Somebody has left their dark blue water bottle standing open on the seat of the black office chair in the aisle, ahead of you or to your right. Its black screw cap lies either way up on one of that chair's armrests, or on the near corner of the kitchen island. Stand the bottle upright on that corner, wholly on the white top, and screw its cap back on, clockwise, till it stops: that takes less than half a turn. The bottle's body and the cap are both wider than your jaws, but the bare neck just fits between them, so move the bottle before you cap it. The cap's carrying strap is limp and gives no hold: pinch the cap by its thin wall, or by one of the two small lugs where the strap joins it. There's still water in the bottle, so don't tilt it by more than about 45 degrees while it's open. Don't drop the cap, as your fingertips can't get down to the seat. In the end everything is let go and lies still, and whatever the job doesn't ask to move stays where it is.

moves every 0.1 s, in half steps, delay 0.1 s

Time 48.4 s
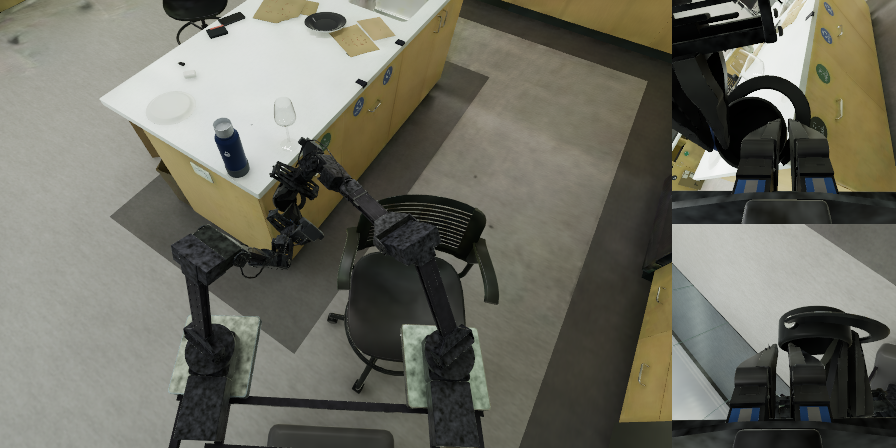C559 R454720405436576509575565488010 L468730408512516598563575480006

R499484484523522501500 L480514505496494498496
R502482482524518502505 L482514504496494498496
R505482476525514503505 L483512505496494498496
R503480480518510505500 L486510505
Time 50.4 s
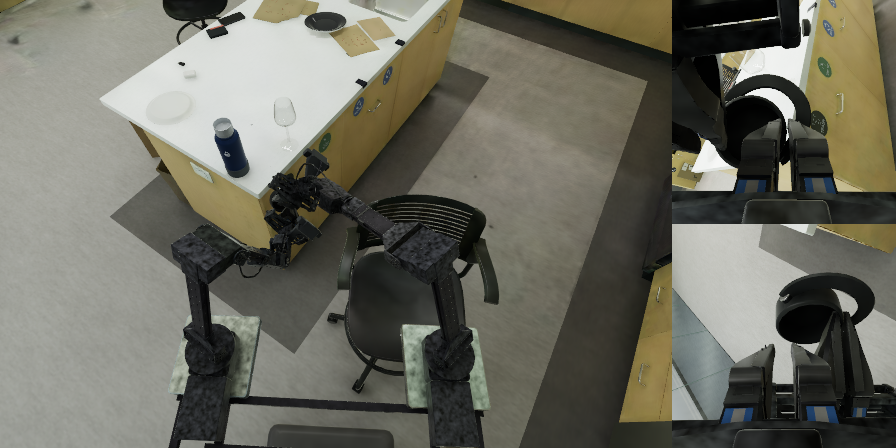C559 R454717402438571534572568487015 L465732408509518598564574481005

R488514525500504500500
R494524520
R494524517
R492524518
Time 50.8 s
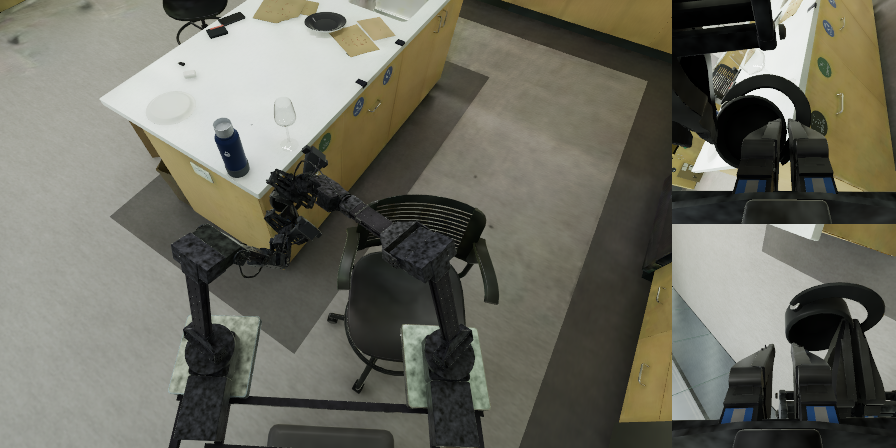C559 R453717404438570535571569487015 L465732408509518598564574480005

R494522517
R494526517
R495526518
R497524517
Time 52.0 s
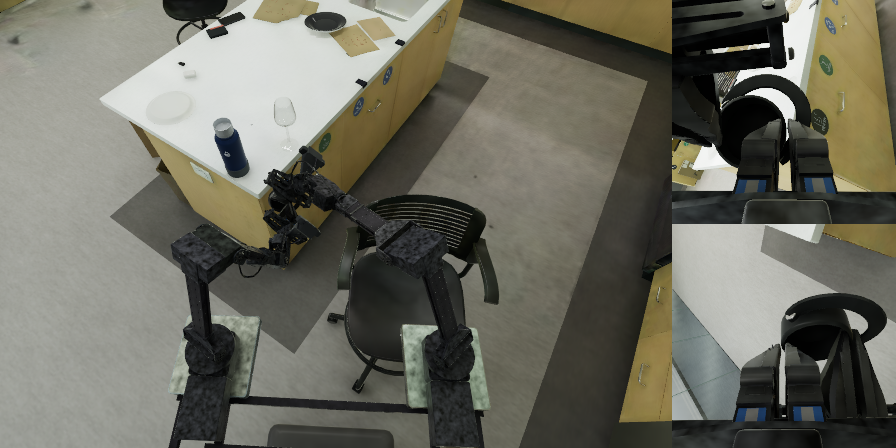C559 R451720407439571535572569487003 L464732409508518598564574481005

R503504506 L509496497
R501504501 L507496499
R501504501 L509496497
L507496499
L507496499
L507496499
L507498499
L506496500
L506498500
L504498499
L504498499
L504498499
L504496499
hold
L504498499
L504498499
L504498499
hold
hold
L504498499
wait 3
R501502499499500499514
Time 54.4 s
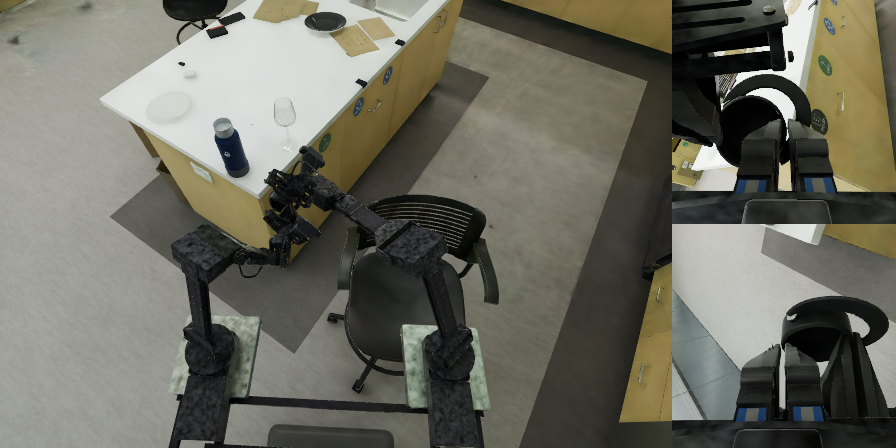C559 R451720407439571535571569487003 L464732409509518598564574481005

R501502499499500499510
R501500499500500500506
R497494494 L480502508
R496492496 L479504507
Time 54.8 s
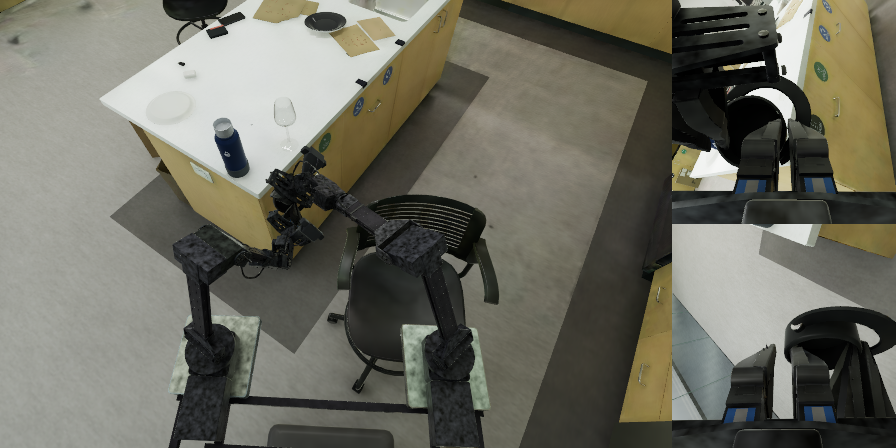C559 R452721408439571535571568485013 L467732408512517598563575479005

R497494494 L481504507
R501492499 L483504505
R506488506 L484502507
R504490504 L489500505
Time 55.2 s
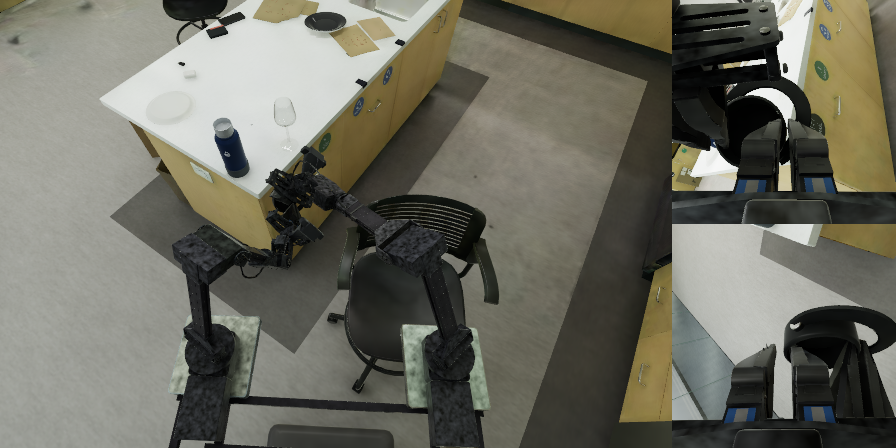C559 R452721408439571535571569486013 L466732408511517598563575480005

R501492507 L493500501
R500494511
R497500511
R497508514
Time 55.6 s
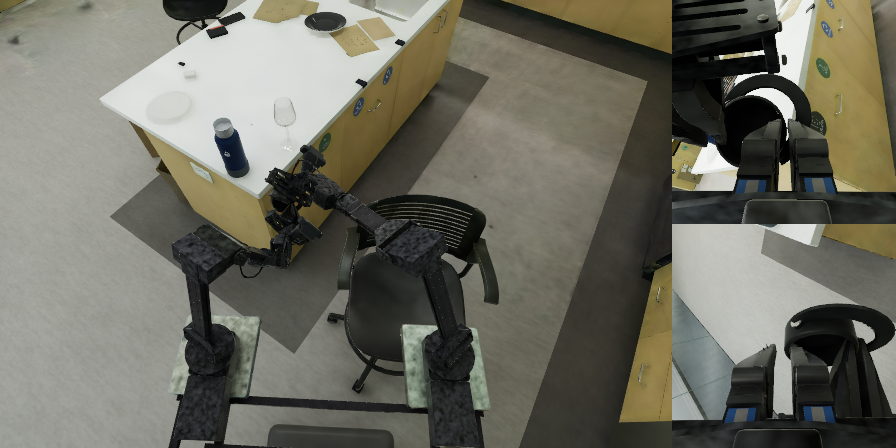C559 R451720408439571535571569486013 L465732408510518598564574480005

R500508511
R503504509
R504504507 L504498499
R504502507
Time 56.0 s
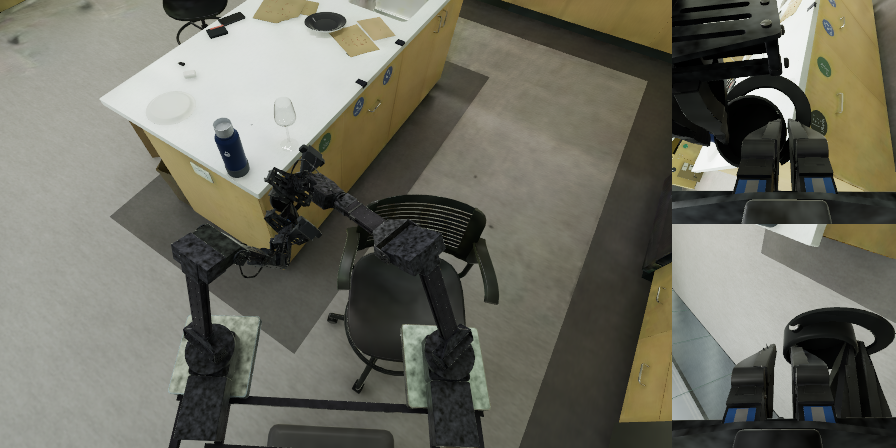C559 R450721409438571535571569486013 L465732408509518598564574480005

R504502507
R504502507
R503500506
R501500504
R503502503
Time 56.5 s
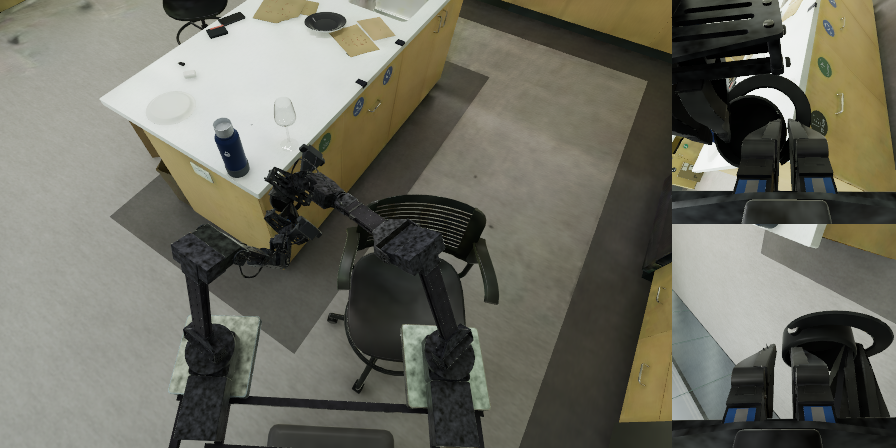C559 R451721409439571535571569486013 L465732408509518598564574481005

R503500503
R503500503
R503500503
hold
R501500501500500500487
R501500501500500500487
R503502503500500500494 L504504499
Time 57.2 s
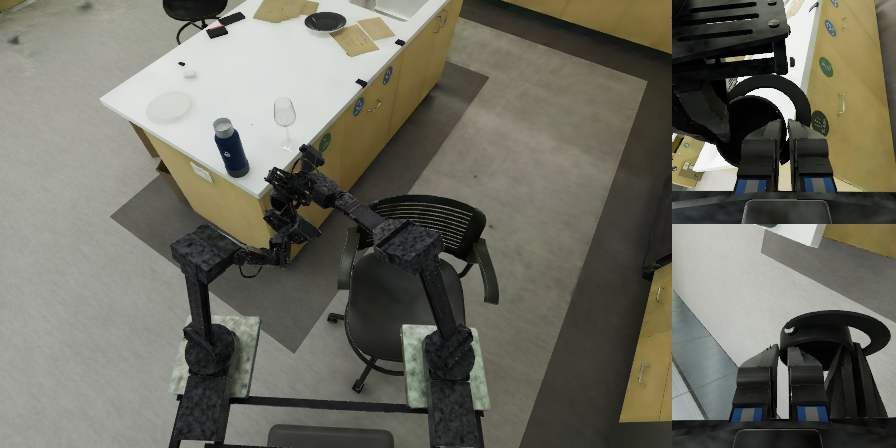C559 R450721409438571535571569486007 L464732409509517598564574481005

R503500503501500499494 L504504499
R503500503501500499494 L504502499
L504502499
L504502499
L503504497
L503502497
L503502497
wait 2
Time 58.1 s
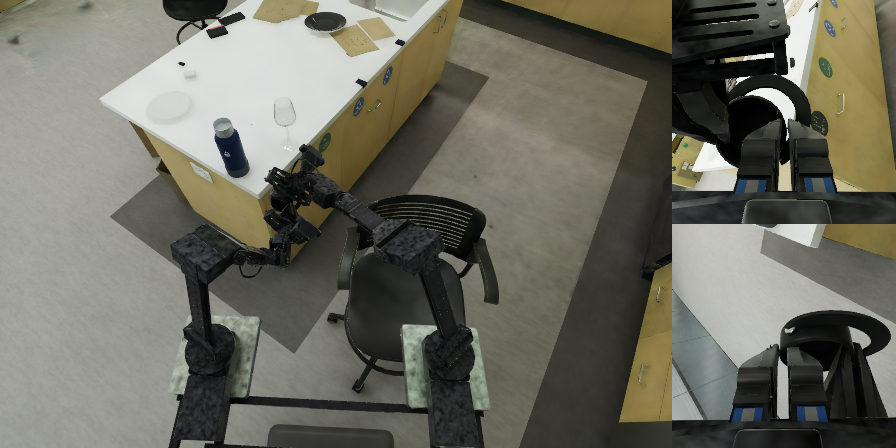C559 R451721409439571535571569486007 L464732409509517598565574481005

L503502500500500500514
L503502500500500500514
L500502500500500500510
R494498494 L487504504
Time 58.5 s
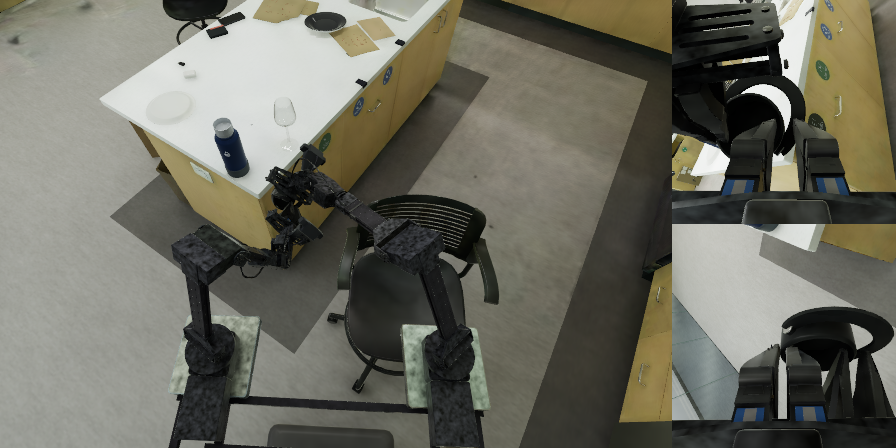C559 R452722411440571536572568486005 L467732408511517598564574480017

R486500485 L486504505
R483498483 L487504504
R486500485 L489502503
R489498488 L493502501
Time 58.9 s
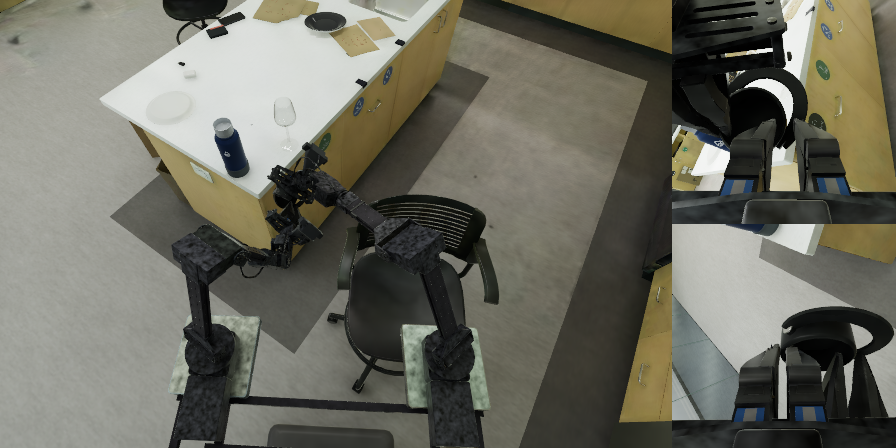C559 R452722411440571536572568486005 L466732408511517598564574480017

R494496494 L496504501
hold
hold
hold
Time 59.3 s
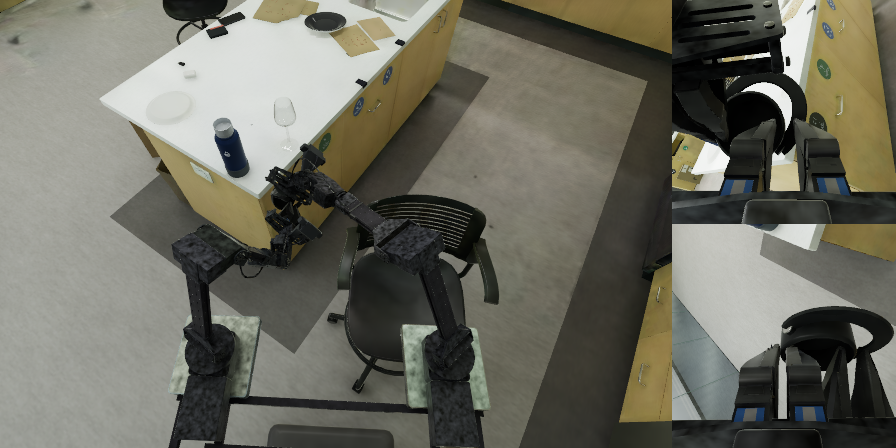C559 R451722410439571536572568486005 L466732408510517598564574480017

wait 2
L498498486
L496494473
L500490448
R507500507 L503486428
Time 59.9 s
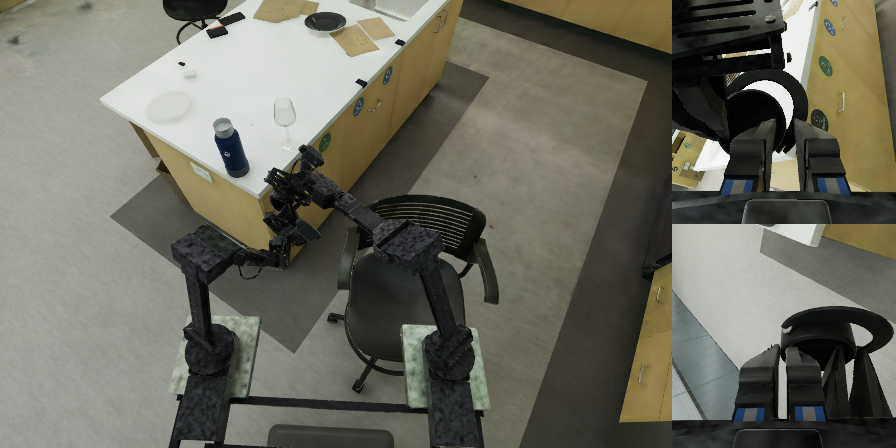C559 R450722408439571534572568487005 L463732406508517598564575482017

R511496514497500503496 L513486438500506497513
R512492522494500506496 L515488458500508494513
R504486513488496511496 L505482476502508487507
R493488501483490514496 L502480476502510484500
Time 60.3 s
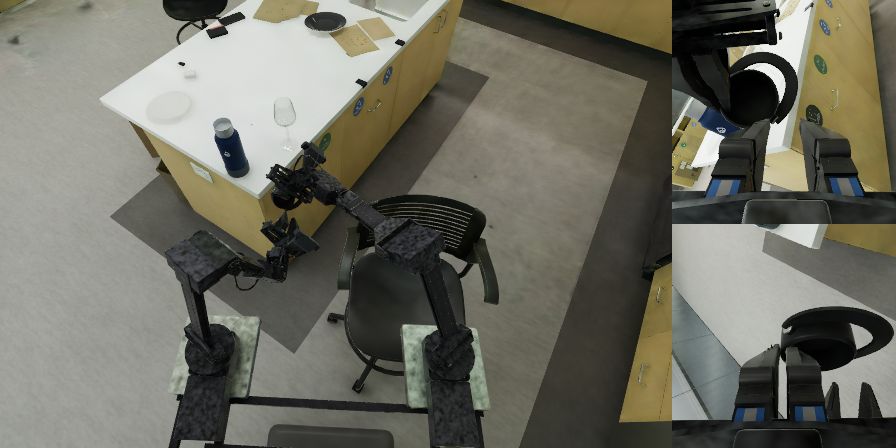C559 R452720411437570533570570485005 L464731398511518598565573479030

R487482495477486522496 L501474472502512479500
R486478497474482528496 L497472467499512476500
R492478500474480530496 L497472465499514473500
R493478501475480532496 L497474465498514474500
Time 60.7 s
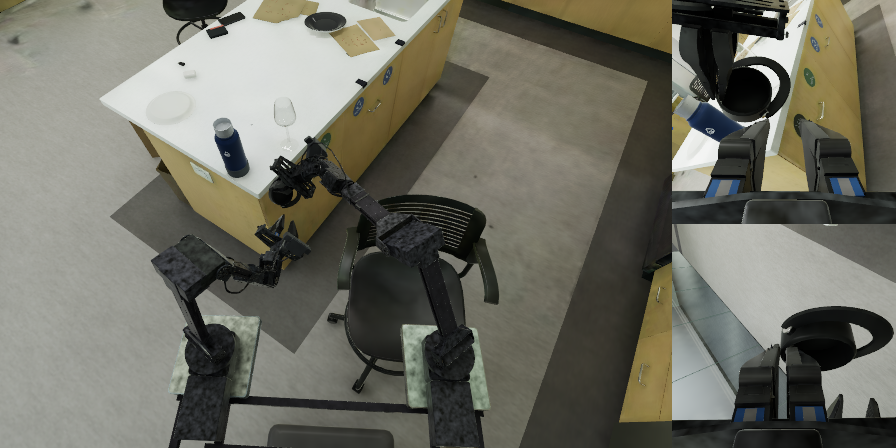C559 R451716412426564519562577482005 L464728393519516597574563475030

R493476496478478535496 L497474465498514474500
R492474494481478538496 L497476465498514474500
R493474493483478538496 L497476467498512474500
R495472491485478539496 L497476467498512474500
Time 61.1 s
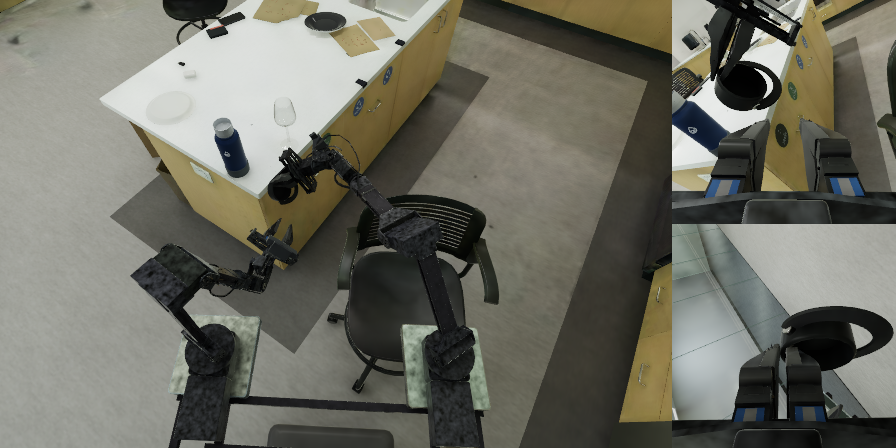C559 R451712413413549504548586480005 L463724387529514595582548468030

R497472491486478541496 L497476470498512474500
R499472490489480541496 L497476470498512474500
R502472490490482542496 L495476472498510474500
R503470489492482544496 L496476473498510474500
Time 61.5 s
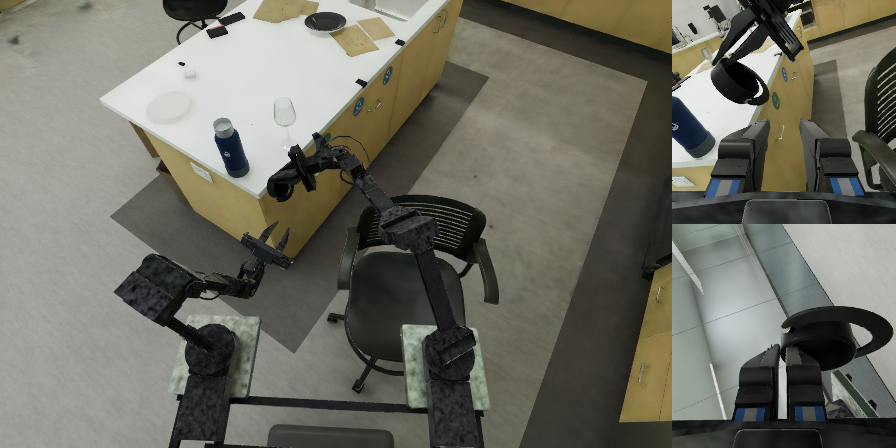C559 R452707413404528491530593479005 L462720382537511592587532462030

R507472487493482545496 L496478476495510474500
R510470488493484545496 L495478477495510474500
R510470488495486547496 L495480480494510476500
R512468486497488547496 L495480483494510476500
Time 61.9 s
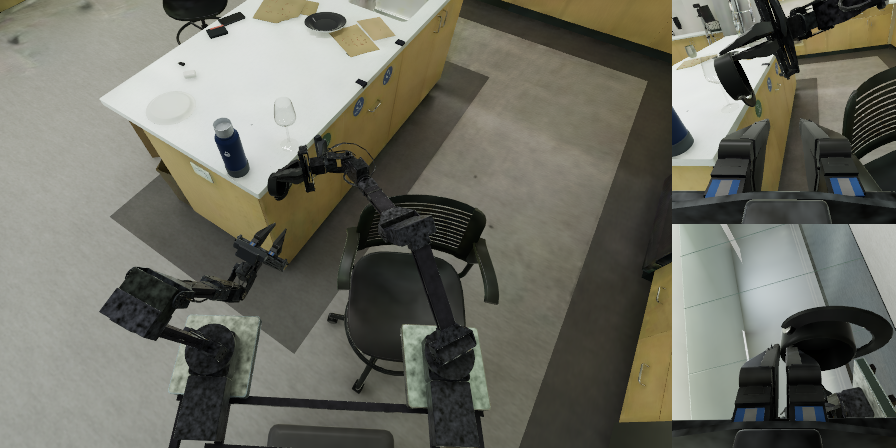C559 R454703413402504483508597478005 L461716378543506590589514456030

R515470486497488547496 L495480483494510476500
R516470485497490547496 L495478486494510476500
R519470485496492548496 L496478490495510477500
R520470486497494549496 L495480491495510477500
